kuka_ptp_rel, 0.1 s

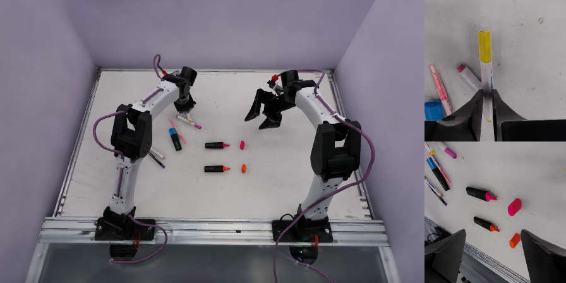R joints 7 108 87 -49 -34 21, 374 -153 133, 19 58 -79, -9 -79 -60, 71. L joints -23 132 111 -48 -15 -47, 480 123 56, 42 11 -90, 43 -90 9, 11. Camera -157 2 954, 48 1 -88, 1 -100 0

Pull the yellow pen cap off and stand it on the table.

R: PTP_REL {A1 -1.00, A2 0.02, A3 -0.70, A4 1.48, A5 -2.58, A6 0.55}
R: GRIP(72.4)
L: PTP_REL {A1 -0.69, A2 -1.28, A3 -1.88, A4 1.91, A5 0.94, A6 3.43}
L: GRIP(0.0)
